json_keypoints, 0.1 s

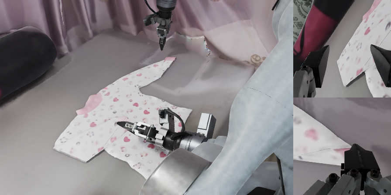R 552 -279 51, 6 2 -100, 20 -98 0, 0. L 408 201 86, 98 -4 -17, -16 -57 -80, 55. Camera 22 733 719, 40 -67 -63, -86 -51 0
{"right": {"points": [545.0, -280.7, 171.1, 549.7, -269.0, 51.3, 553.8, -288.6, 51.2]}, "left": {"points": [290.4, 206.2, 106.3, 402.3, 179.9, 55.5, 414.6, 222.9, 115.6]}}

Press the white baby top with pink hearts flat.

{"right": {"points": [544.9, -282.1, 170.9, 549.5, -271.4, 51.0, 553.7, -290.9, 51.1]}, "left": {"points": [290.4, 206.0, 106.5, 402.3, 179.7, 55.2, 414.7, 223.1, 115.9]}}
